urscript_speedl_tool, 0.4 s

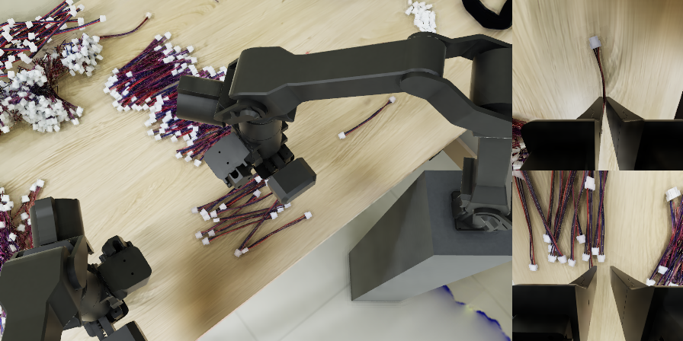R 12 762 287, 4 100 -2, -59 4 81, 15. L -214 766 66, 0 100 -1, 57 -1 -82, 2. Camera 796, 0 94 34, 100 0 0

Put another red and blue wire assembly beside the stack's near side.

speedl(in_tool([0.005, -0.002, 0.012, -0.01, -0.01, 0.02]), a=5) # right
rq_move(209) # right
speedl(in_tool([0.000, 0.000, 0.017, 0.00, 0.00, 0.00]), a=5) # left
rq_move(255) # left
